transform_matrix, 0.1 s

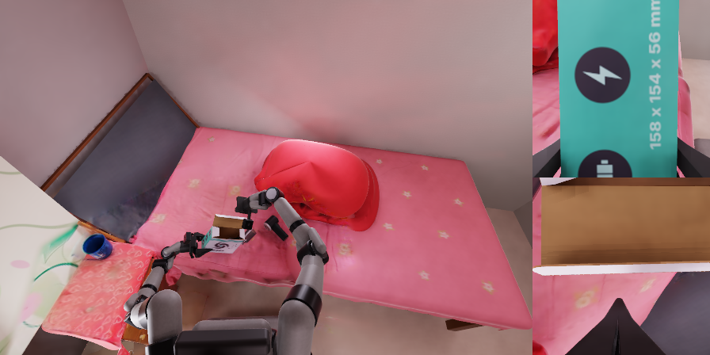R 556 24 207, 22 53 -82, -13 85 51, 0. L 439 162 92, 11 -99 -5, -99 -11 -1, 56. Camera -41 -69 1214, 62 -3 -79, -3 -100 2
right matrix: -0.967 -0.129 0.218 0.556 0.007 0.848 0.530 0.024 -0.253 0.514 -0.820 0.207; gripper: 0.000
left matrix: -0.006 -0.993 0.114 0.439 -0.052 -0.114 -0.992 0.162 0.999 -0.012 -0.051 0.092; gripper: 0.056

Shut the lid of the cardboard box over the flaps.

right matrix: -0.970 -0.133 0.205 0.536 -0.001 0.841 0.540 0.032 -0.244 0.524 -0.816 0.200
left matrix: -0.007 -0.993 0.114 0.439 -0.052 -0.113 -0.992 0.162 0.999 -0.012 -0.051 0.092; gripper: 0.052
